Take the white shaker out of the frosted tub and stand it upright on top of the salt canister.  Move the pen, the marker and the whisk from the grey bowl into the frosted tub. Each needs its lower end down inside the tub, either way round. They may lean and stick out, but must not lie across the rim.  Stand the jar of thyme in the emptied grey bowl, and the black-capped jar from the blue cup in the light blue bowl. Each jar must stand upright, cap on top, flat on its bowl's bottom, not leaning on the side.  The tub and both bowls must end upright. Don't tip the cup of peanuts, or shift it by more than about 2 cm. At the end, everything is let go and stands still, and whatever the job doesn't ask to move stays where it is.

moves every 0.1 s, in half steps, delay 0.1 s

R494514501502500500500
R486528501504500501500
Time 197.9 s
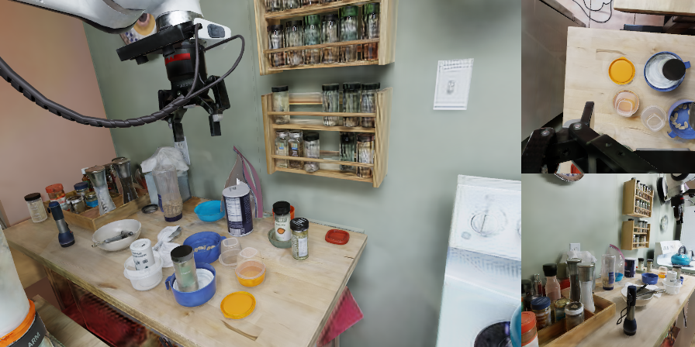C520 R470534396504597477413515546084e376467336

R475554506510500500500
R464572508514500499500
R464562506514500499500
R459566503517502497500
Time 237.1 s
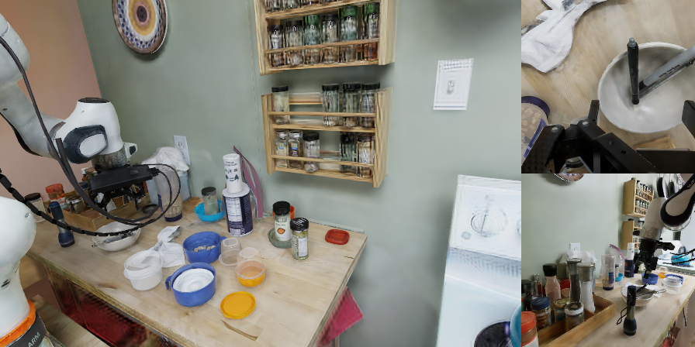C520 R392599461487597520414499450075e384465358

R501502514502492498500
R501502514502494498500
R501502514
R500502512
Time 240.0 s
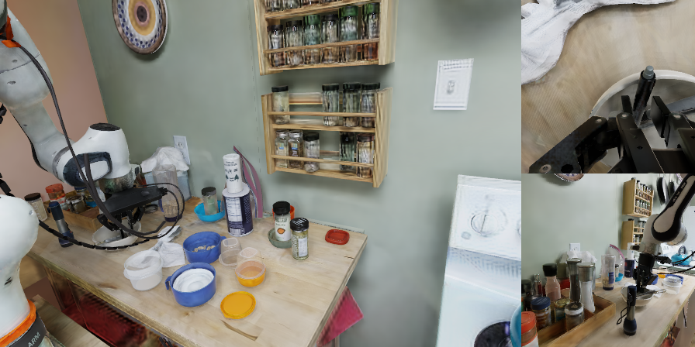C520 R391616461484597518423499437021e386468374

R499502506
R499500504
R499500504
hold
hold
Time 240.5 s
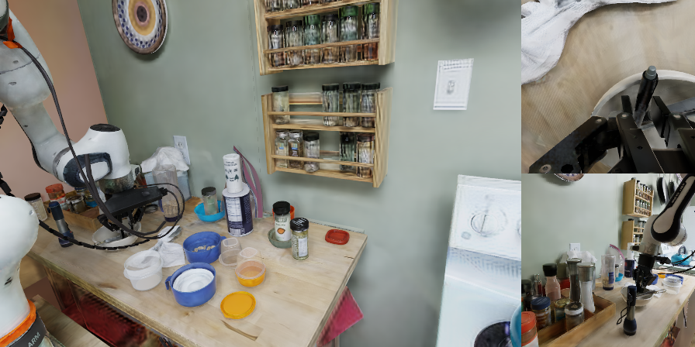C520 R391616461484597519423500436021e386468375

hold
hold
hold
R502500500500500500479
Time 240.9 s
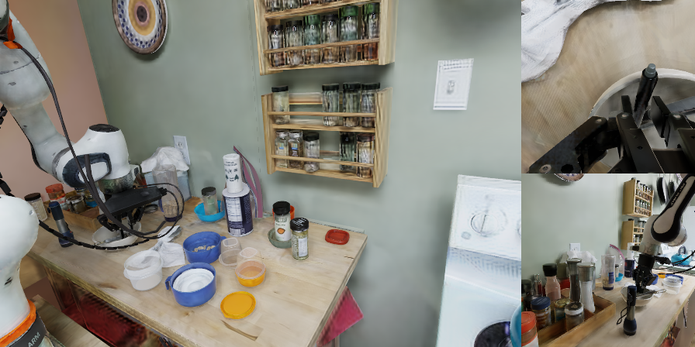C520 R390616461484597519423500436021e386468375

R502500500500500500479
R502500500500500500482
R502500500500500500489
R502500500500500500489
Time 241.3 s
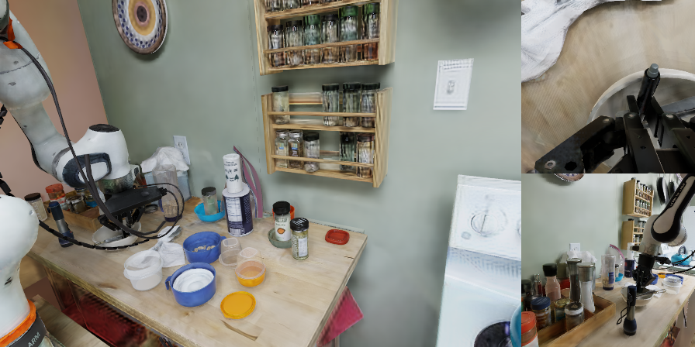C520 R391616461484597519423500436011e386468375

R502500500500500500489
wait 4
R500486498
R500472498
R501442496496502499490
R499414494492506499490
R502382480481514494490
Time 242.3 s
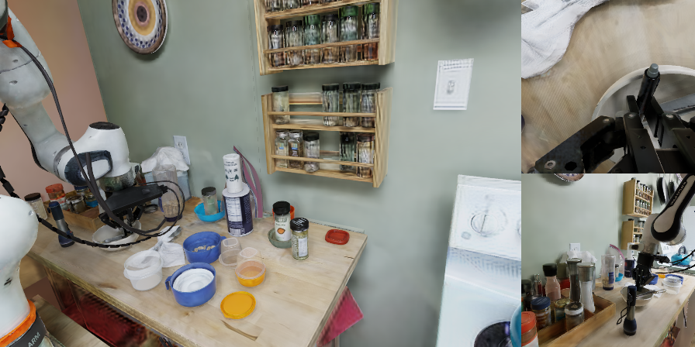C520 R391613463485597518423500436011e386467371

R508360465474520489490
R526366436466526484490
R541380410463528479490
R552416394465526479490
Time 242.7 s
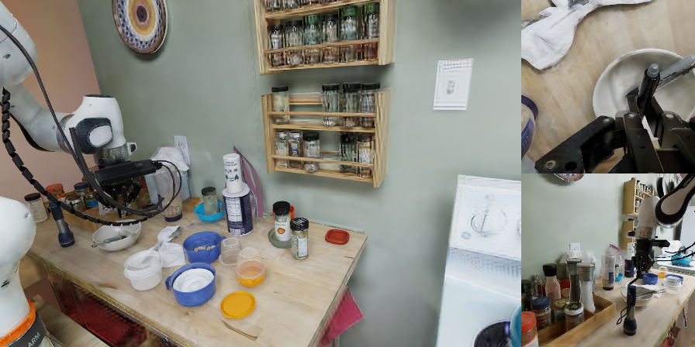C520 R393595458490599505418495443011e385465359

R555444390469524480490
R554464394473522481490
R552474394475522481490
R551478389475520481490
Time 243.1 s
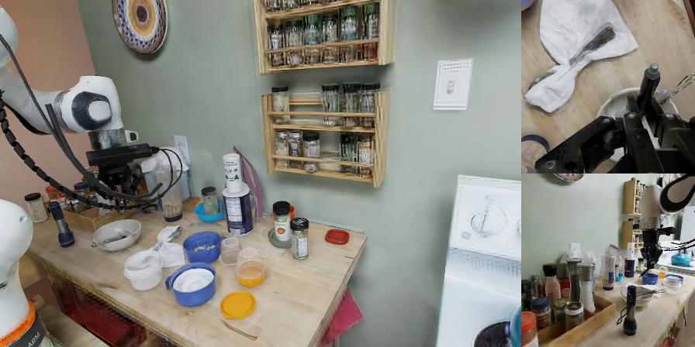C520 R399589447496600492413493450011e382465350

R551478389475520481490
R551476387477520482490
R553474388477520482490
R553474390477518480490
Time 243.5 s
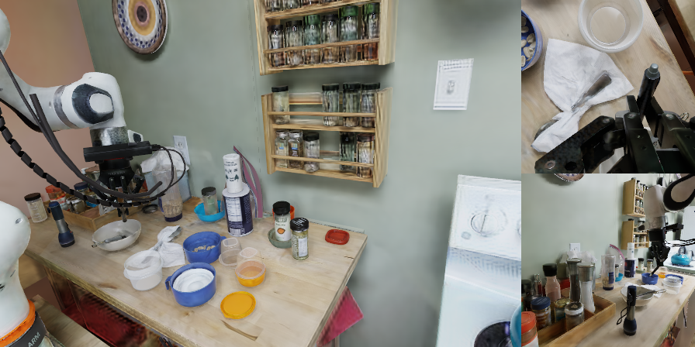C520 R406586434500598480410492458011e381465345

R553474390477518480490
R550476391477518480490
R547478397479518482490
R535482417485514483490
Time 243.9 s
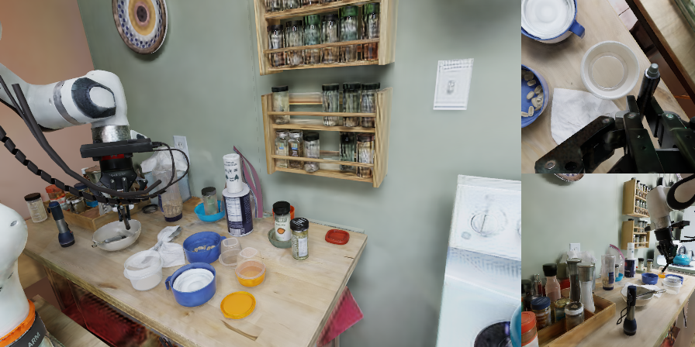C520 R414583420505595468406493466011e378466340

R532492426485514483490
R528500434485514483490
R528506438484514485490
R524506443484512485490
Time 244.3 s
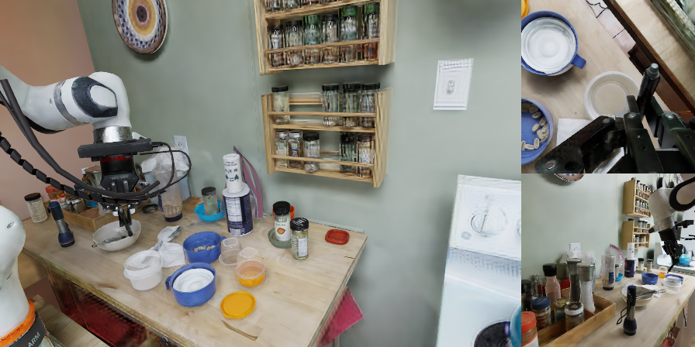C520 R417584413506592462405494471011e377466339

R523506449486512485490
R517502460488508488490
R514506468490508488490
R513508472488508488490
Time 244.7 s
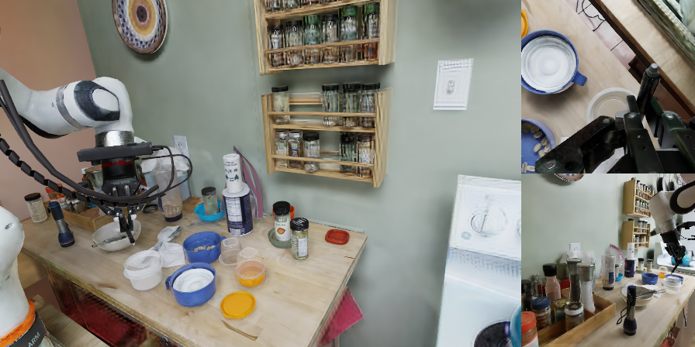C520 R419585410507591459404495473011e377466340

R513512474488508488490
R513516474486510487490
R513514476488508488490
R514508480490508488490
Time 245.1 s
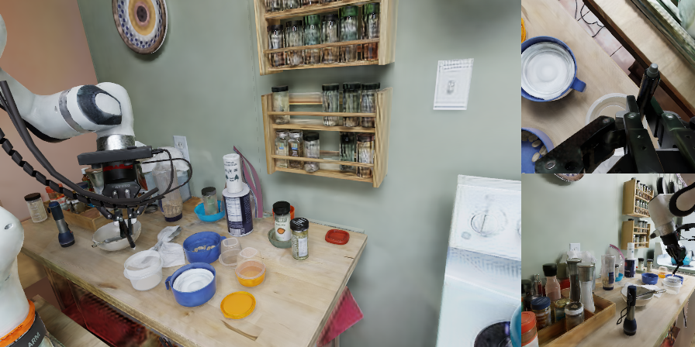C520 R419587408507589455403496475011e378465342

R513500484494506489490
R515496486496504489490
R514492488496504489490
R514492488496504489490
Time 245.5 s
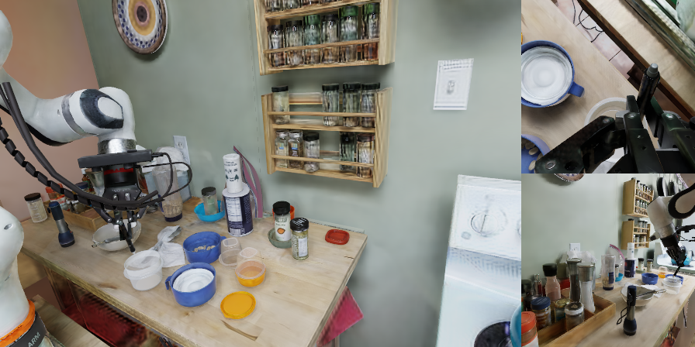C520 R419588407508588453403496477011e379465344

R510494490497504491490
R506494491497502495490
R501496492
R501496494
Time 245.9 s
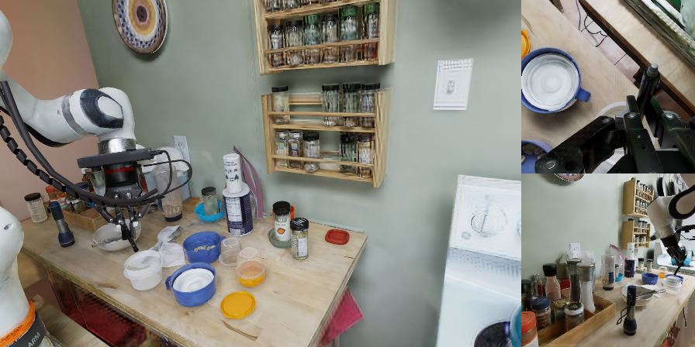C520 R420588406510587452402500478011e379465344

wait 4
R499512504
R497526508
R496550511
R495570517
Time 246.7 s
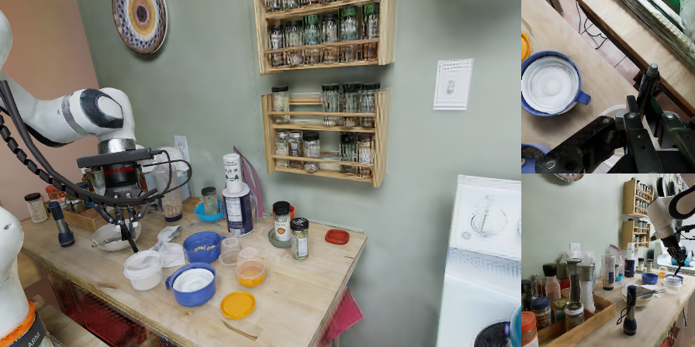C520 R420588406510587451402500478011e379465345

R495570515
R496570513
R497564514
R497558514
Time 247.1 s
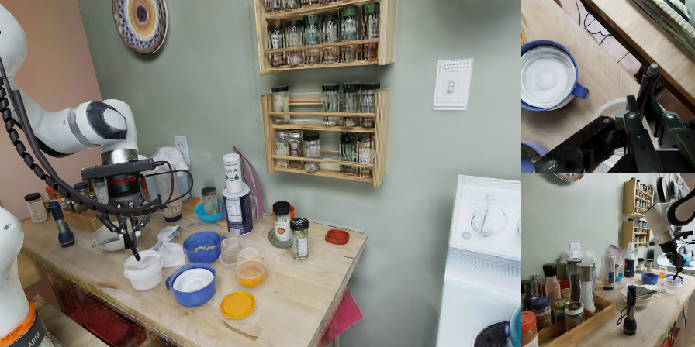C520 R420595408511587451402500478011e382465351

R497552514
R498546512
R498540512
R498538510
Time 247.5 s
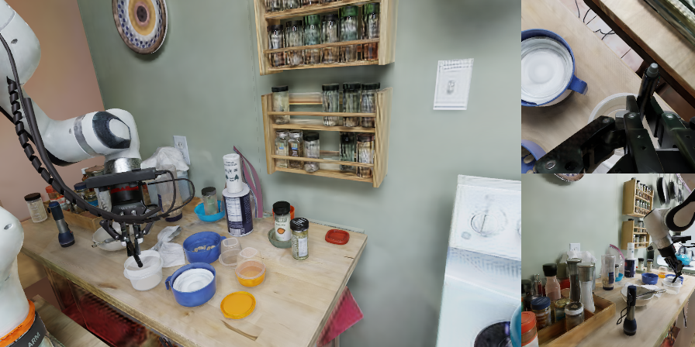C520 R419601409510586451402499478011e384465356

R500536510
R500536510
R500532510
R498526510
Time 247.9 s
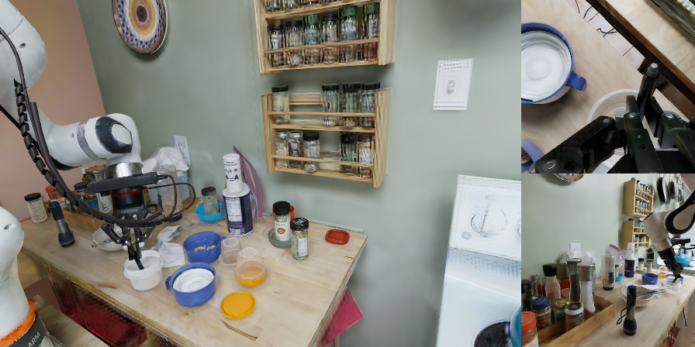C520 R419604409511586451402499478011e385465358

R499522508
R501518508
R501516508
R501516508
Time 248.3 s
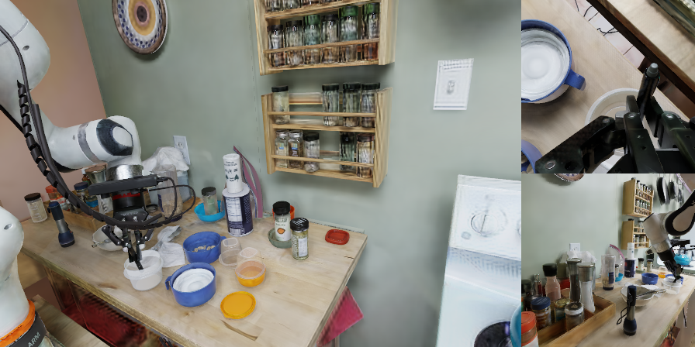C520 R419605410511587451402499478011e386465360

R501514506
R501510504
R502506502
hold
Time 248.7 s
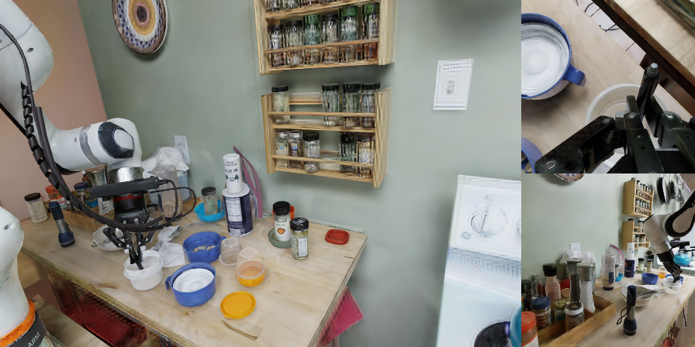C520 R419607410510587452402499478011e386465361

hold
R500496502
hold
hold
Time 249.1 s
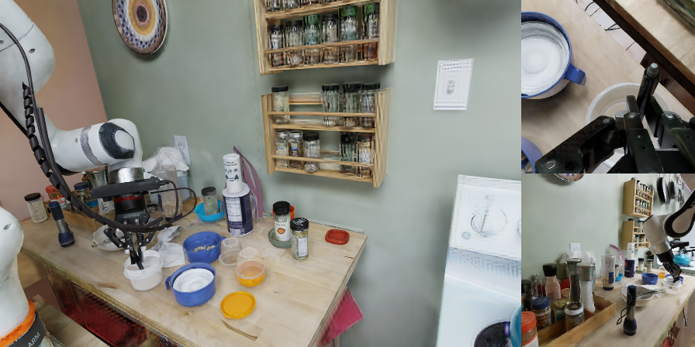C520 R419607410510587452402499478011e387465362

hold
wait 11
R500498498500500500514
R500498498500500500514
R500498498502500500514
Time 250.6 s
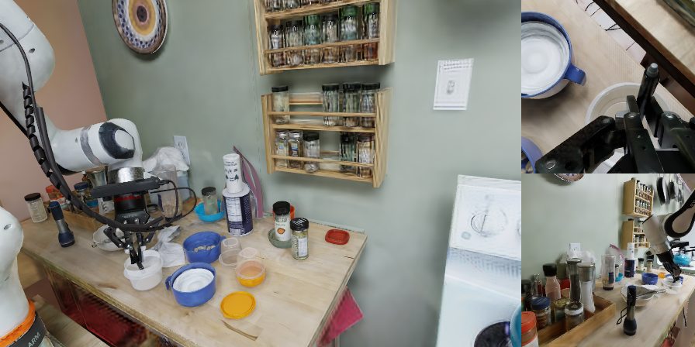C520 R419607410510587452402499478019e387465362

R500498498502500500506
hold
hold
R499502496
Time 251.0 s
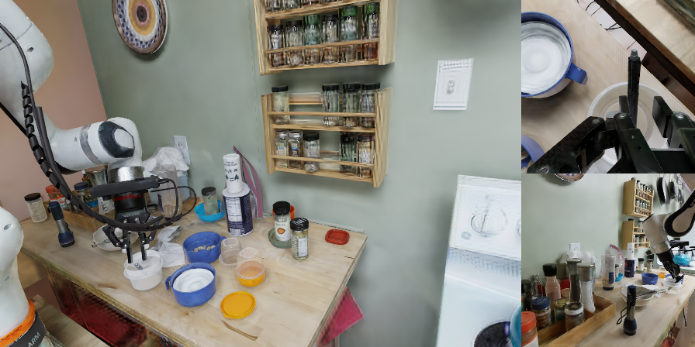C520 R420606411511587452402500478025e386465361

R499504496
R499504496
hold
hold
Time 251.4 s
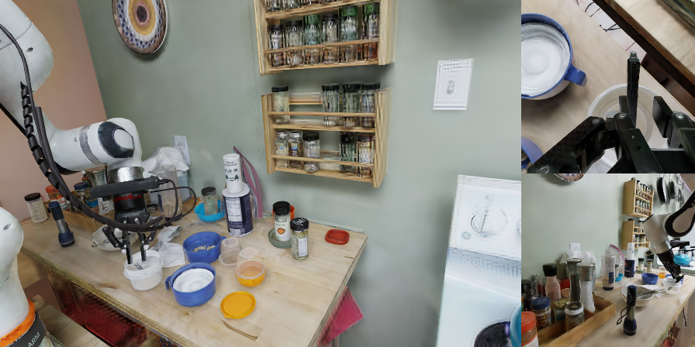C520 R419607410511587452402500478025e386465361

R499488506504502501500
R498474512510504500500
R494448521518506501500
R489426526524508502500
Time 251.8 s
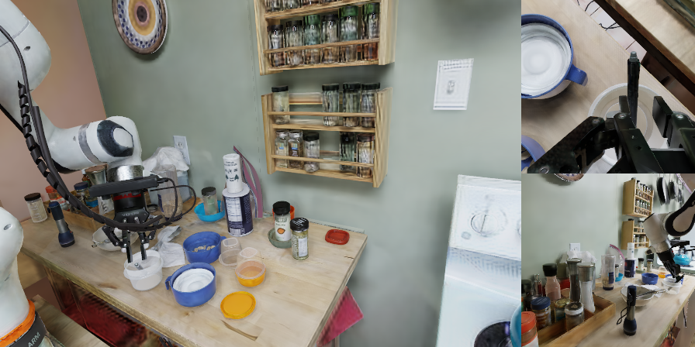C520 R420604412510588455402501480025e385465357

R469426537530510503500
R449436546535510506500
R446454541530508505500
R435478547528506505500
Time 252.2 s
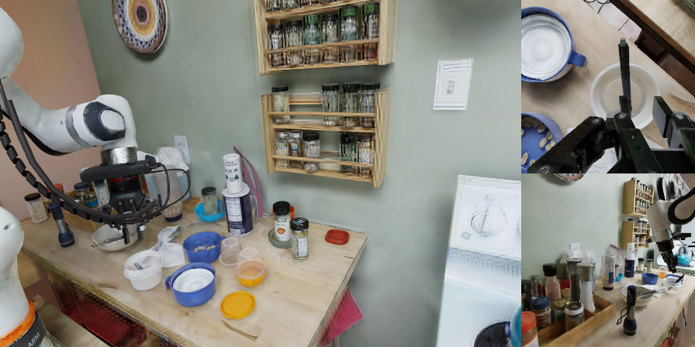C520 R415594418506595468401502487025e380465347

R427498556528506503500
R422510561528508503500
R417516564528510503500
R417514566528510503500
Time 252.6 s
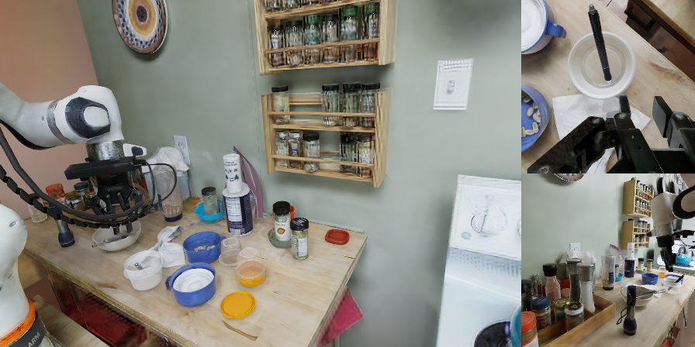C520 R407593425504598480401502490025e378466341

R419514565528512503500
R417512564528512503500
R419512565528512503500
R422510559526510503500
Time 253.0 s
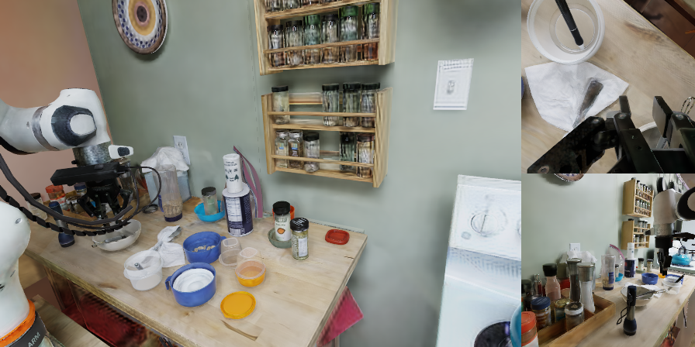C520 R395595436502600496400502496025e377466340

R442508542518508503500
R449508535516508503500
R455510535514506503500
R455510535514506503500
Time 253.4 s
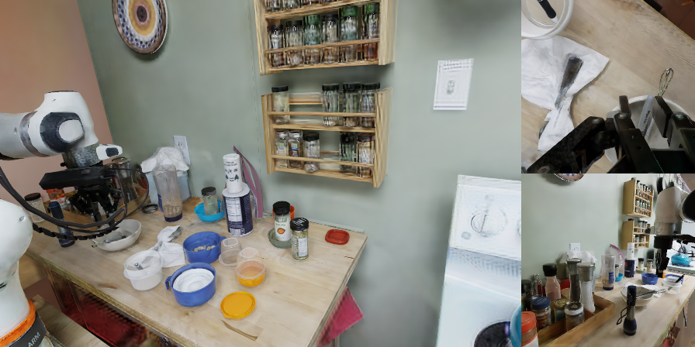C520 R389595441502600505400502499025e377466340

R456512531511506504500
R459512527509504504500
R466512520506504503500
R468514519504504503500
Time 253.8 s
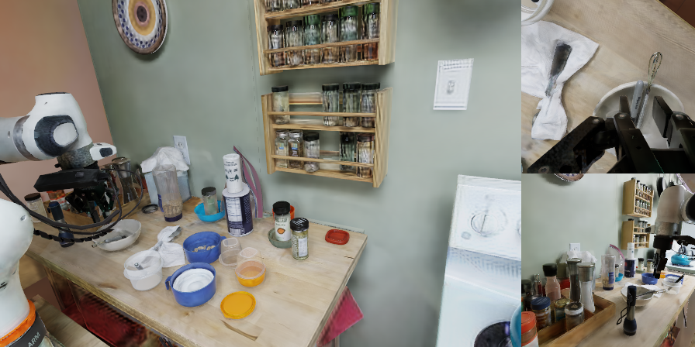C520 R385595444502599511400502501025e377466340

R468514519503504505500
R468514521505502505500
R465514522505502505500
R468514519
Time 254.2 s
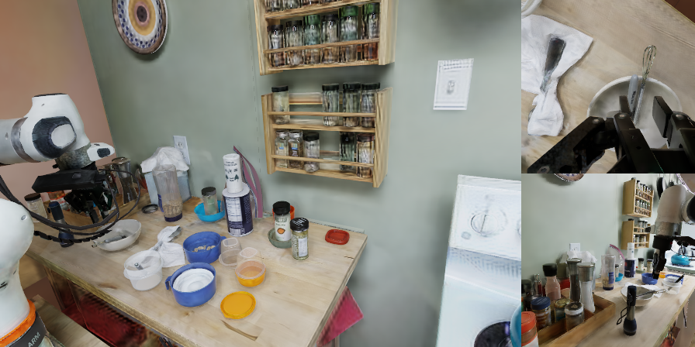C520 R384595446502599513400501502025e377466341

R471514515
R475512512
R478512510
R478510510
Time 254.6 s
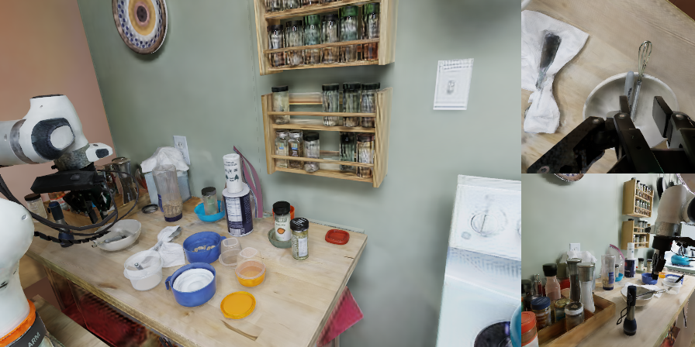C520 R383596447502599514400501502025e377466341

R478510510
R482510509
R488508508
R493502507
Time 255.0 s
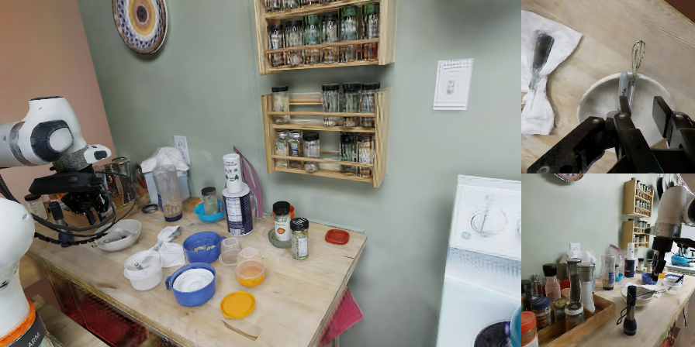C520 R380597447501599514400500503025e377465343

R497498508
R499496506
R500496502
hold
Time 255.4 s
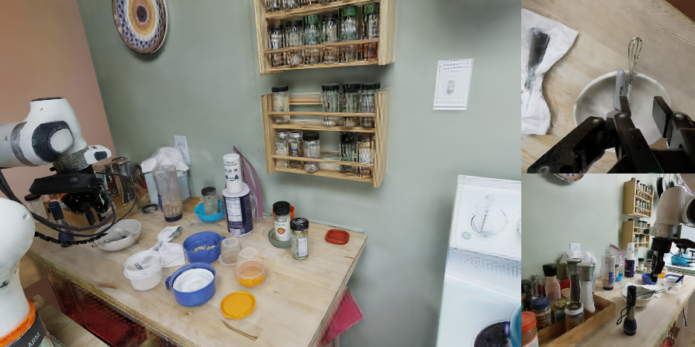C520 R380597448500599514400500503025e378465344

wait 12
R502506488
R502514476
R501530460
R501540449502498498500
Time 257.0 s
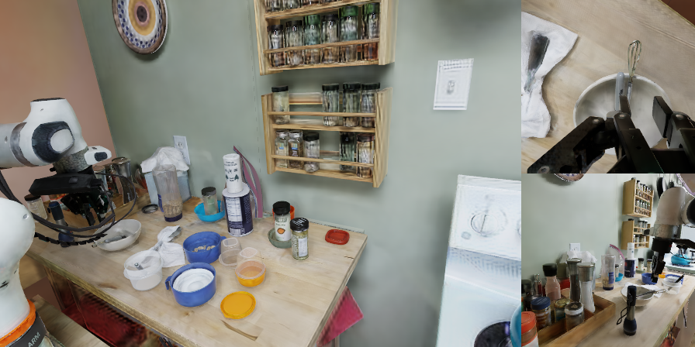C520 R380599446500599512400499504025e378465344

R500536455
R502538466504496499500
R502536478506496499500
R502534488506496499500
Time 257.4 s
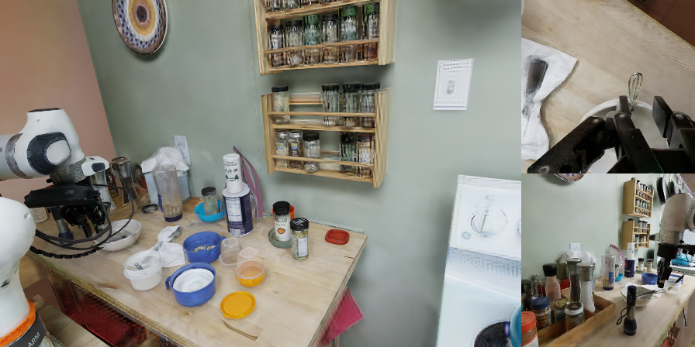C520 R380604440500599512400500504025e378465344

R501534492504496499500
R498528498
R498528500
R499528504
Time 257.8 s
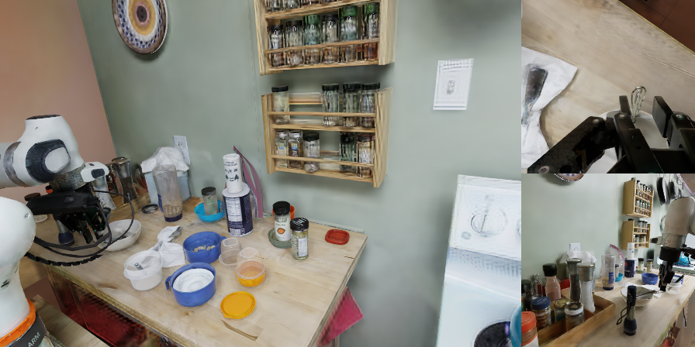C520 R380606439500599513400500503025e378465345

R502530502
R502532502
R502530502
R504524503
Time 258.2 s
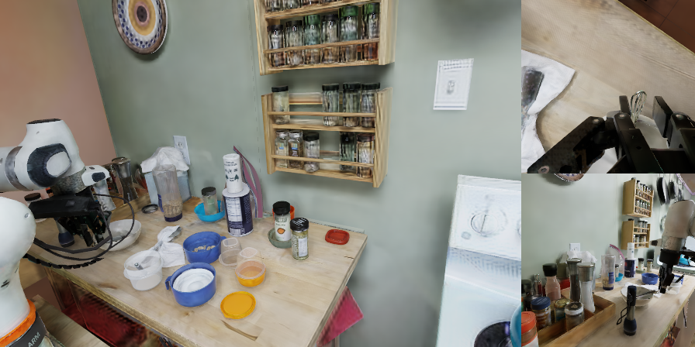C520 R379609439500599513400500503025e378465348

R504518503
R506514503
R505510505
R505510505
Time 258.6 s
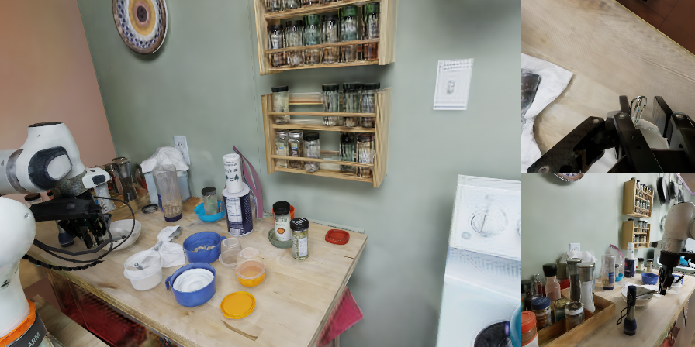C520 R379610439500599513400500503025e379465350

R506510501
R506508499
R506504499
R504500501
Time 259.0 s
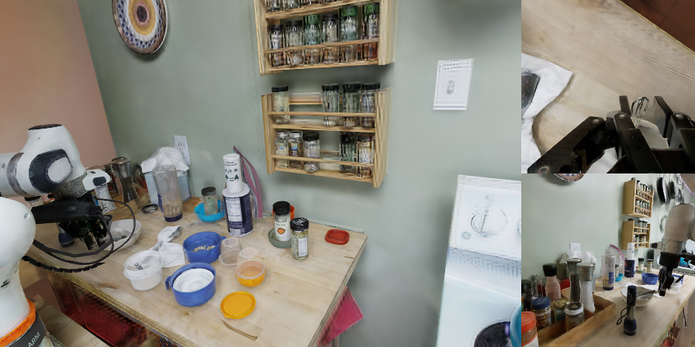C520 R380612439500599514400500503025e379465351

hold
hold
hold
hold
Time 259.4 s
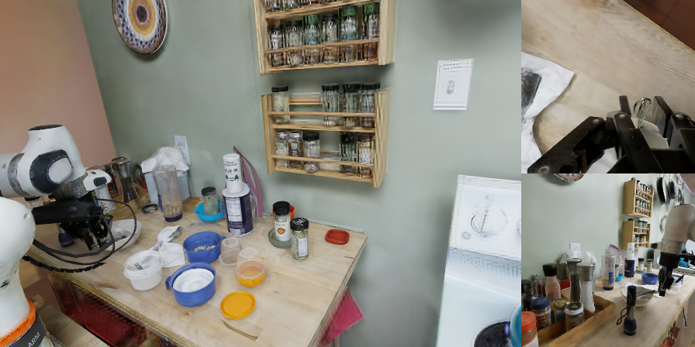C520 R380612439500599514400500502025e379465352

R500498500502500500475
R500498500502500500475
R500498500500500500478
R500500498500500500487
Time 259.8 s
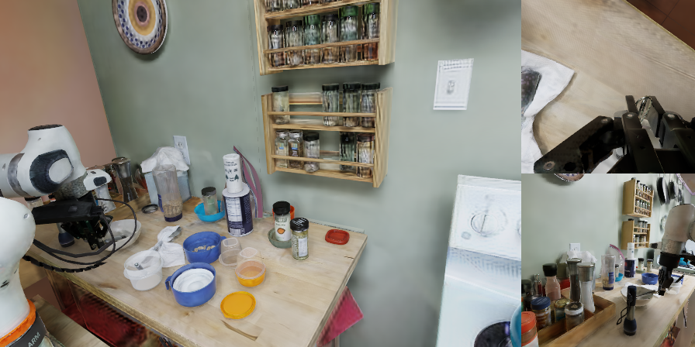C520 R380612439500599514400500502013e379465351

R500500498500500500487
R500500498500500500487
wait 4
R500484498
R500470498
R500438498496500499490
R499412496492500501490
R501378494484496499490
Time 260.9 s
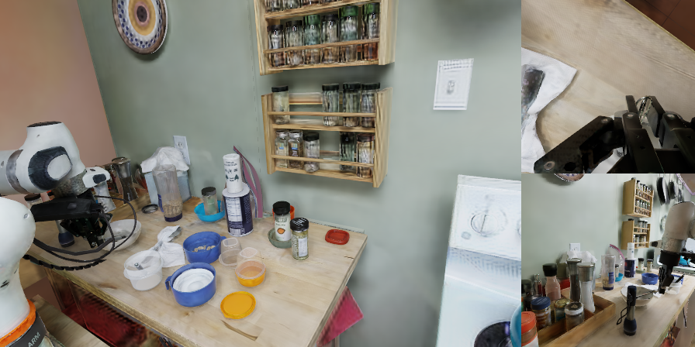C520 R380608438501599512400501501013e378465345

R505354493478492498490
R527354474470488499490
R551364456466486498490
R567402443468488498490
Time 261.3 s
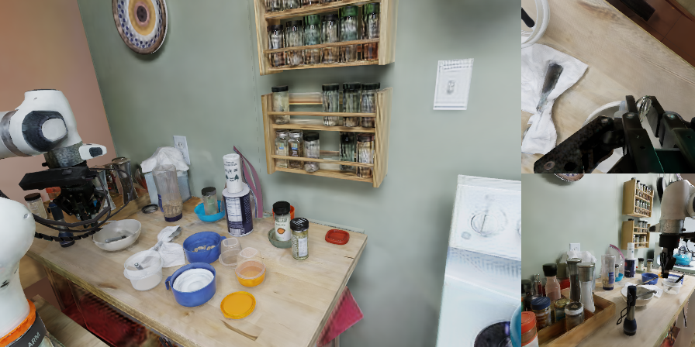C520 R383588435502600499400502496013e376467332

R576436439472490499490
R575462436474492499490
R573474436476492498490
R570478438476492498490
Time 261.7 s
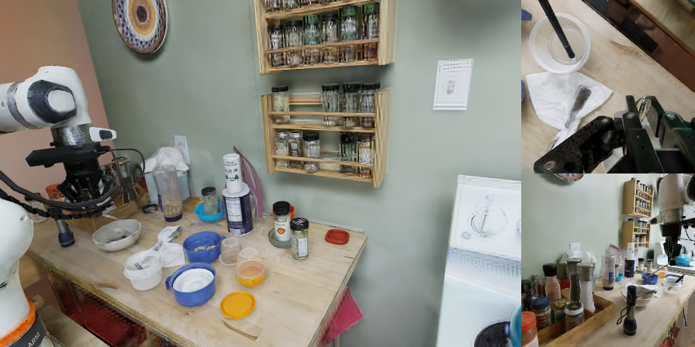C520 R395582425503599486400502491013e375469326

R570478438478492498490
R572476438478492498490
R574476438478492500490
R572476438478492500490
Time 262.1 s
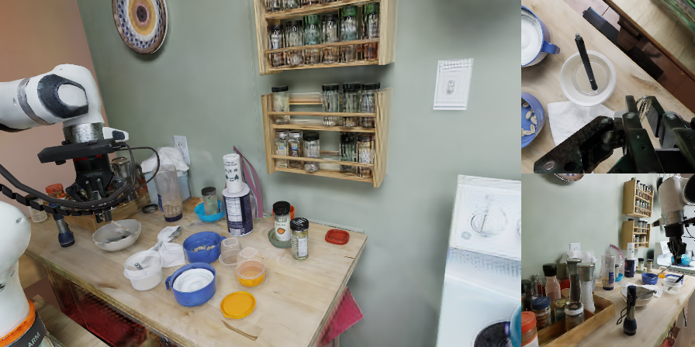C520 R405581415506597475401502486013e374470325

R572474438478492500490
R574474438480494498490
R569474443480494498490
R552476461486496499490
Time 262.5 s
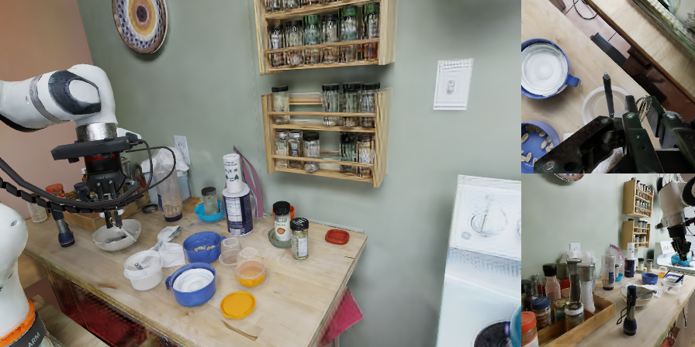C520 R415579406507594467402502483013e374470325

R543478467488496500490
R538478472488496500490
R538478472488496500490
R535478476490498500490
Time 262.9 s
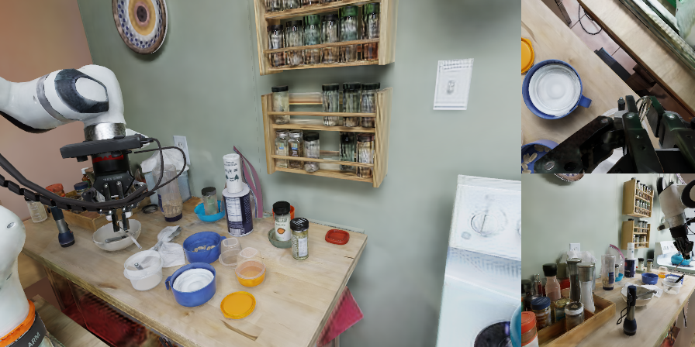C520 R422579400509592461402501480013e373470325

R532480481492498501490
R523480488494500499490
R520482491494500499490
R520482491494500499490
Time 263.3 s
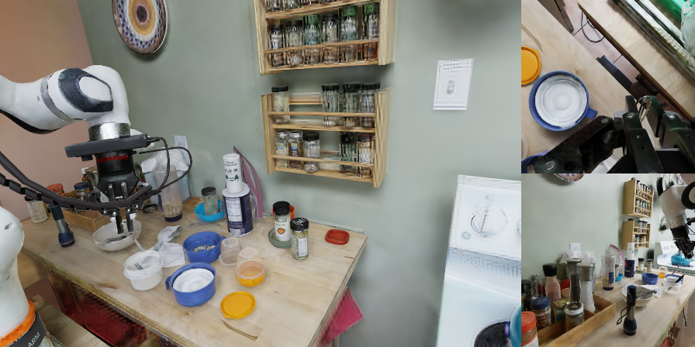C520 R425578397510591459402501479013e373470325

R522482490494500501490
R523482488494500501490
R522482490494500501490
R518482493
